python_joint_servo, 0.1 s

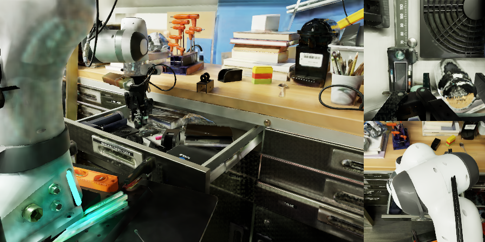R joints 13 30 0 -129 -2 160 37, 518 121 227, 0 0 -100, 40 92 0, 57. Camera -294 -398 584, 86 37 -35, 40 -92 0
arm.servo_j([0.220, 0.525, 0.001, -2.250, -0.028, 2.793, 0.653])
arm.gripper.move(0.057)

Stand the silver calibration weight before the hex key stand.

arm.servo_j([0.221, 0.520, 0.000, -2.257, -0.031, 2.793, 0.653])
